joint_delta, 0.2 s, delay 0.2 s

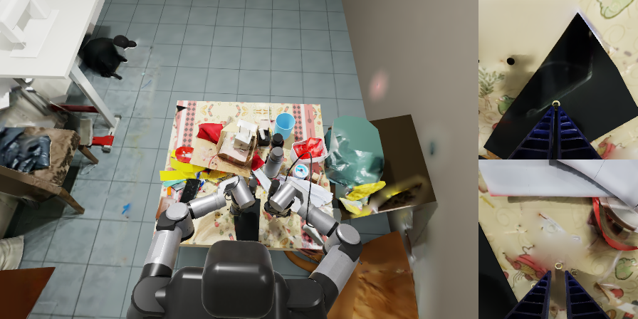R joints -53 -50 54 -94 -67 85 -25, 350 -199 24, 0 0 -100, -25 -97 0, 18. L joints -74 14 -64 -63 65 83 -19, 373 -36 23, 0 0 -100, 71 -70 0, 7. Camera 74 -24 1274, 42 1 -91, 3 -100 1

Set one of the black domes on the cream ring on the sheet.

R504510507516509488494499 L502496496507499494503498
